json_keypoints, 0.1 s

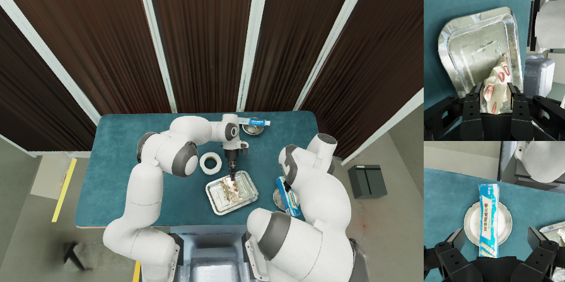R 212 -399 173, -26 10 -96, -13 98 14, 85. L 329 -121 61, -77 -1 -64, -64 -1 77, 33. Camera -91 -10 1191, 49 -1 -87, -4 -100 -1
{"right": {"points": [243.1, -411.0, 288.5, 218.3, -450.2, 166.1, 204.9, -347.2, 180.7]}, "left": {"points": [421.1, -120.1, 137.4, 311.9, -121.0, 80.9, 346.0, -120.7, 40.1]}}

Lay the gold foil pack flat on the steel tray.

{"right": {"points": [242.9, -410.9, 288.5, 218.4, -450.3, 166.0, 205.1, -347.3, 180.5]}, "left": {"points": [435.7, -118.5, 147.8, 321.3, -119.6, 97.6, 366.0, -119.2, 44.1]}}
